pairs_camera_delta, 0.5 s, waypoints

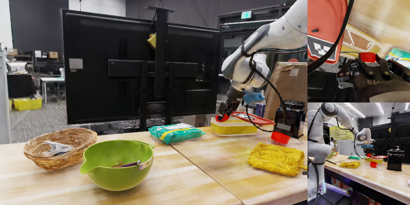R 351 77 1021, -27 85 46, -77 10 -63, 57. Camera 318, 3 -98 -17

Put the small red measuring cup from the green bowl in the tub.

position x=+0 y=+37 z=+9 rotation rx=-3.4 ry=+3.2 rz=+6.6 grip=-40
